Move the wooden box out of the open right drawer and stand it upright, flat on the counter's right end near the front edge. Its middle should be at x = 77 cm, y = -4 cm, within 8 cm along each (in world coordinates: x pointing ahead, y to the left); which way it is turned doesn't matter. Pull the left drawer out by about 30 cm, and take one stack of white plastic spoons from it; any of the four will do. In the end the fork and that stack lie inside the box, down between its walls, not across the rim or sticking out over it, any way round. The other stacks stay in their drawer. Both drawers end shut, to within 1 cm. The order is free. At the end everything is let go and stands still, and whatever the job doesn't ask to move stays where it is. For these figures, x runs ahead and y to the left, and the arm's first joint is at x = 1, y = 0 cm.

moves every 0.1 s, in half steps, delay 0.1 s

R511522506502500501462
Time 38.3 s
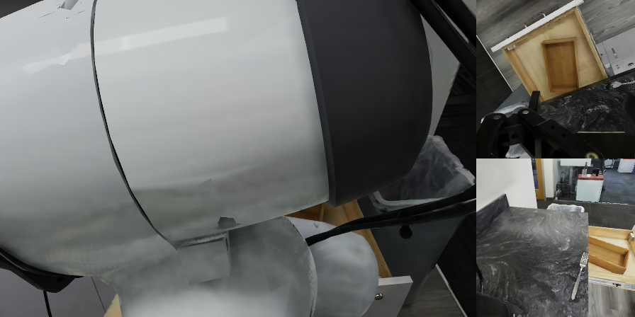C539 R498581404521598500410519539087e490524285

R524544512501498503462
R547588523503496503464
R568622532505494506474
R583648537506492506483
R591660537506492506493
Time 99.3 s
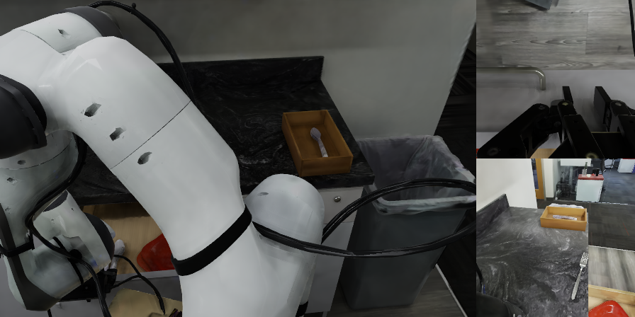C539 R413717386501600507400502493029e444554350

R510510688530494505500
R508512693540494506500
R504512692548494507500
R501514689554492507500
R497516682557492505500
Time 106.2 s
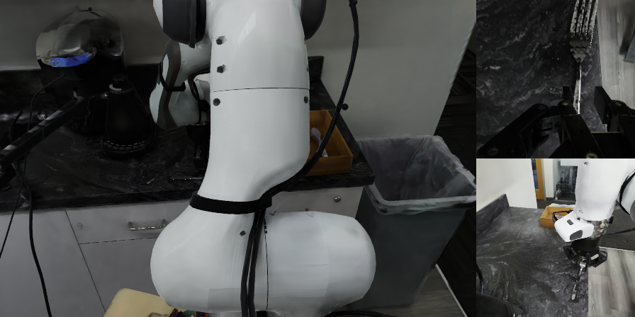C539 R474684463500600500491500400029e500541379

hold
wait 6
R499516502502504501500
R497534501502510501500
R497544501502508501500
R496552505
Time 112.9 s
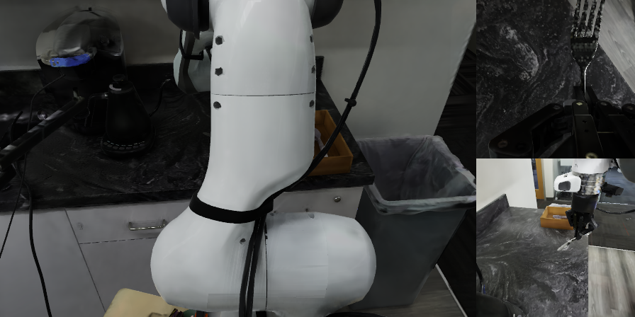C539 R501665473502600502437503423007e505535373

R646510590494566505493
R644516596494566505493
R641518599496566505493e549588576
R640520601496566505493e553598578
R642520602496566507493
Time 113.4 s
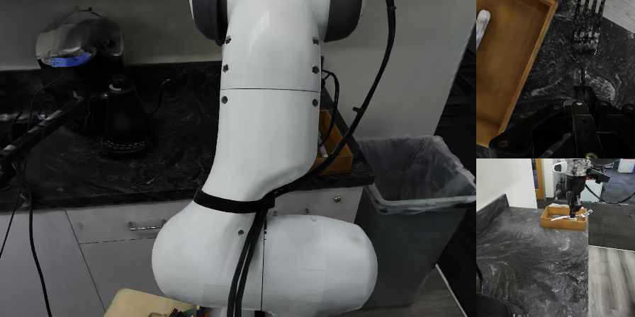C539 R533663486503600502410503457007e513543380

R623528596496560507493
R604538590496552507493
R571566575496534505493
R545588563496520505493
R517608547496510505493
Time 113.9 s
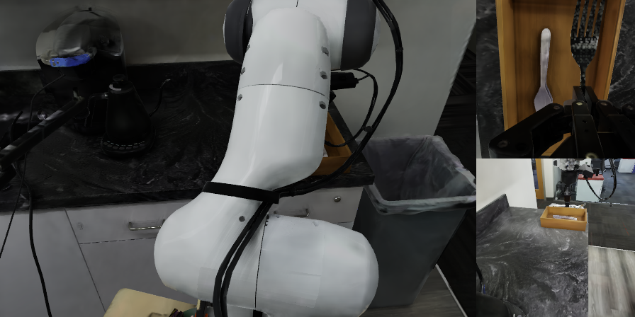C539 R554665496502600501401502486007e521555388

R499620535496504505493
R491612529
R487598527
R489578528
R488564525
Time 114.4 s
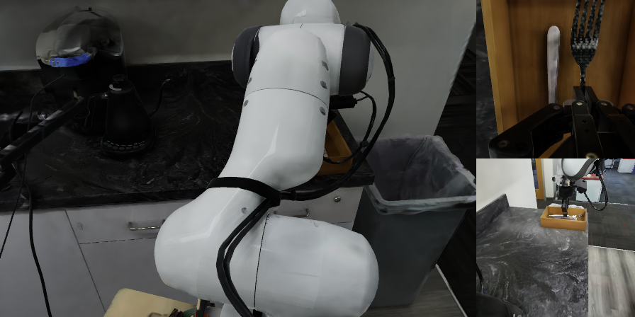C539 R557683498501600498401501489007e524569394

R488544524
R487532521
R487522521
R488520519
R486520517
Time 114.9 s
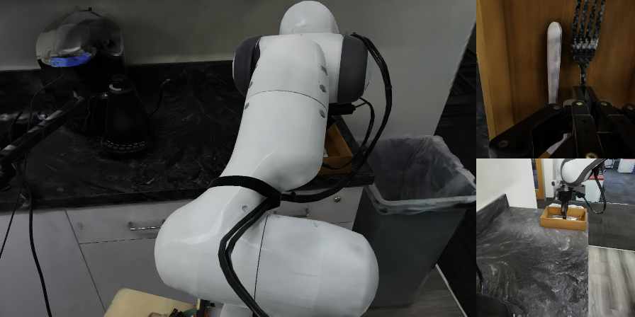C539 R557687499502600499401501489007e524573395

R486522517
R488520513
R491514510
R494506506
R497500503
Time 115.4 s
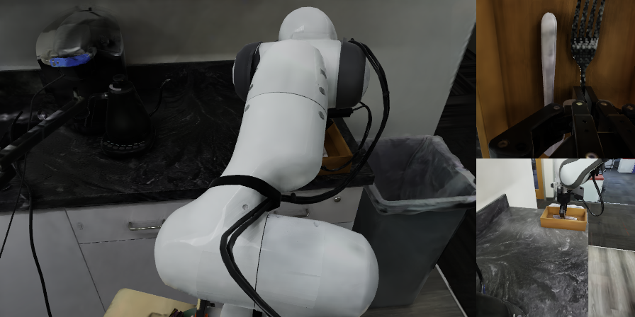C539 R556690501500600500401500490007e524576396

R500496500
R503494497
R502496492
R502498492
R499498491
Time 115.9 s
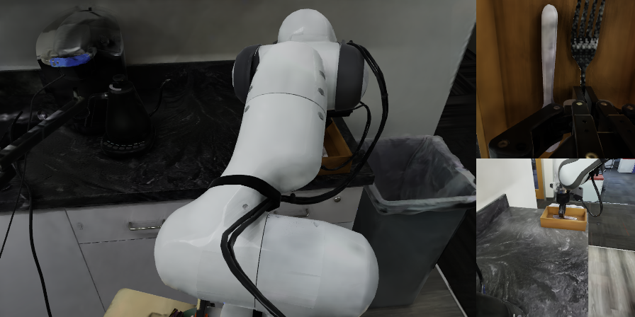C539 R556690502500600500401500489007e524577396

R498498493
R497498495
R499496496
R499496496
R499496496
R499496497
R499496497
R499496497
R499496497
R499498497
hold
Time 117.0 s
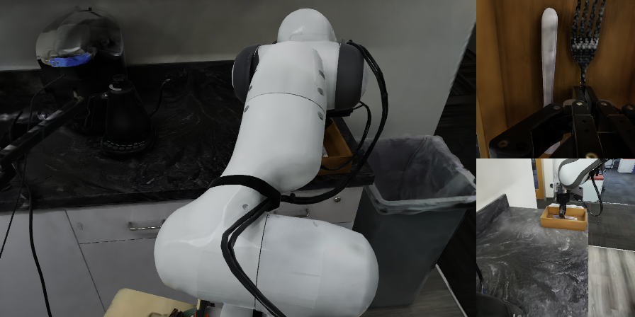C539 R556689502500600499401500489007e524577396

hold
hold
hold
hold
hold
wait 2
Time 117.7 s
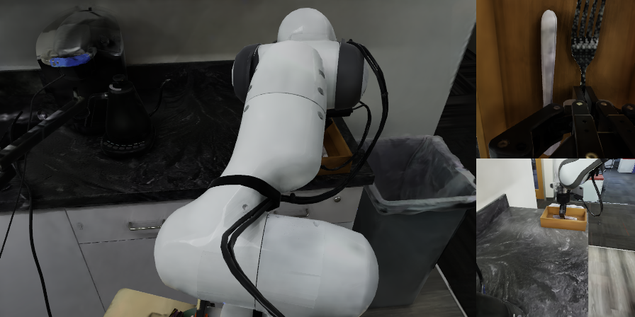C539 R556690501500600499401500489007e524576396

hold
hold
R499500502502500501514
R499500502502500501510
R499498502502500501510
hold
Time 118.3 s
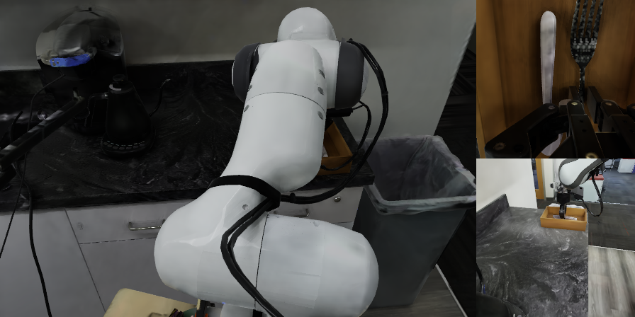C539 R555689501500600499401499489018e524575396

R501476503
R501452503
R501416498
R501388492
R501380463498500499540
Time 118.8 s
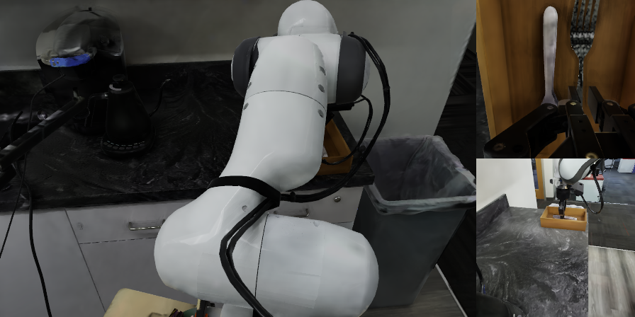C539 R556682502500600501401500489017e523571395

R503384438496500501540
R507396404494498500540
R511404380494498500540
R509422385494498498540
R506438401496498499540
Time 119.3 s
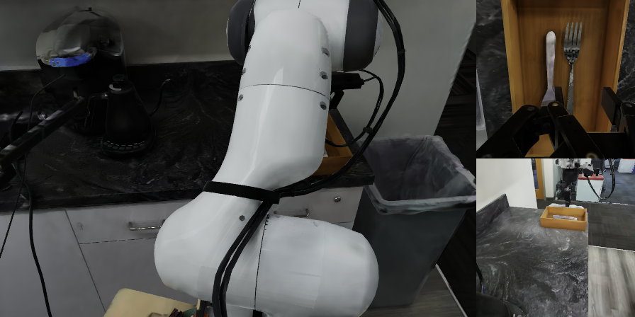C539 R557660491499600500401499490054e522552386

R504462434499498497533
R505484464501496498525
R507498485501496496516
R511504499501496496507
R511504506
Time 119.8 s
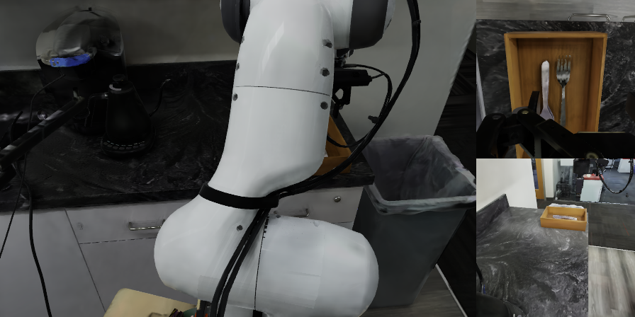C539 R556655481498600498401498490087e520542379

R512502510504496495500
R512500510
R510500507
R507500504
R503500503
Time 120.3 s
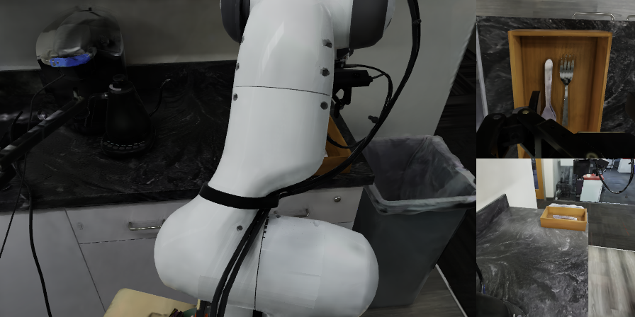C539 R557655482500600500401500488087e520542379

hold
hold
hold
hold
hold
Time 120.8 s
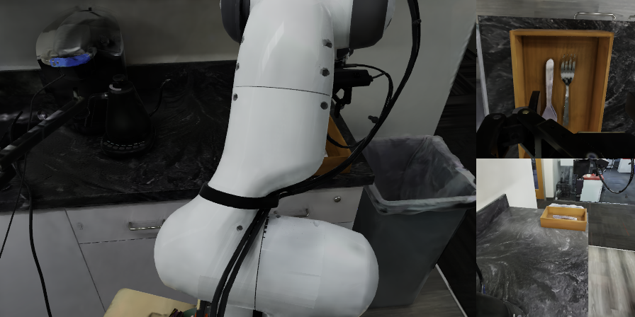C539 R557655482500600500401500488087e520542379

hold
hold
hold
hold
hold
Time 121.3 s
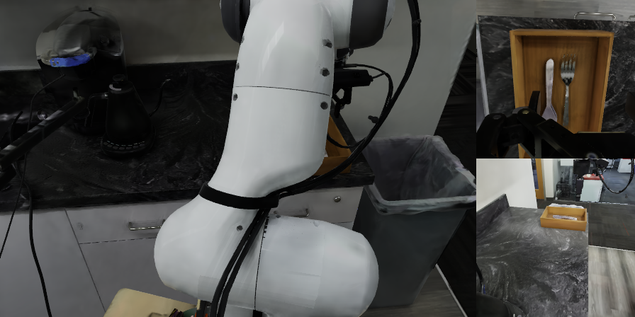C539 R557655482500600500401500488087e520542379

hold
hold
hold
hold
hold
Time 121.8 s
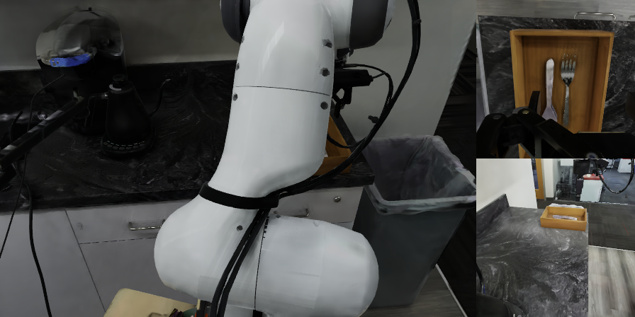C539 R557655482500600500401500488087e520542379

done
